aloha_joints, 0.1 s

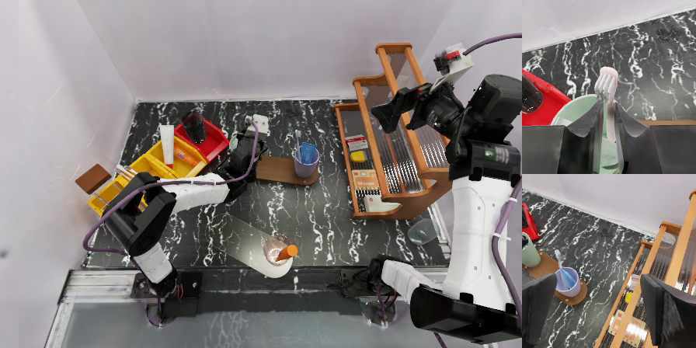R joints -14 63 81 -31 -39 -8, 324 -279 407, 89 42 -18, 43 -90 0, 90. L joints -43 100 54 34 -38 4, 417 55 170, 98 -9 -16, -11 -98 -18, 7. Camera -123 11 849, 51 2 -86, 0 -100 -2
[-0.744, 1.744, 0.945, 0.598, -0.660, 0.066, 0.08, -0.241, 1.103, 1.413, -0.547, -0.684, -0.134, 0.99]

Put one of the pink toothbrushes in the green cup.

[-0.748, 1.744, 0.947, 0.621, -0.672, 0.064, 0.22, -0.241, 1.103, 1.413, -0.547, -0.684, -0.134, 1.00]
